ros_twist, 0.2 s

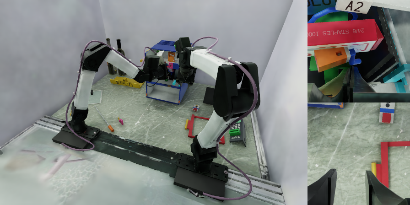R 296 -156 225, 73 4 -68, 3 -100 -4, 27. L 468 -23 178, 95 -26 -15, -20 -92 33, 0. Camera -447 -266 627, 77 29 -58, 35 -94 0

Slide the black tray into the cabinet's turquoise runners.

right_twist: {linear: {x: 0.000, y: 0.000, z: 0.000}, angular: {x: 0.00, y: 0.00, z: 0.00}}
right_gripper: {position: 0.026}
left_twist: {linear: {x: 0.030, y: -0.001, z: -0.002}, angular: {x: 0.00, y: -0.01, z: -0.01}}
left_gripper: {position: 0.000}
